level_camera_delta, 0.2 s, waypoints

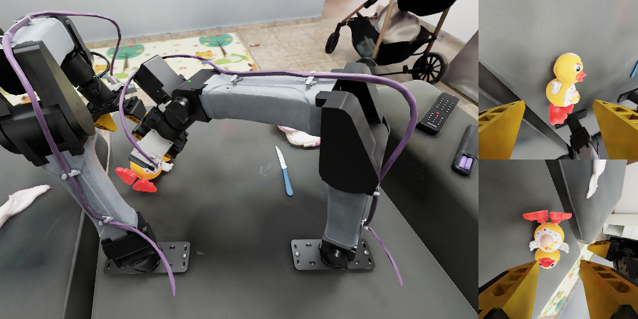R -212 402 330, -65 76 9, -73 -65 22, 54. L -311 417 416, 30 95 -7, 95 -31 -8, 92. Camera 570, 1 81 58, 100 -1 0

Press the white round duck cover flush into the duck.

R498503501500500498501 L501502499497500499501
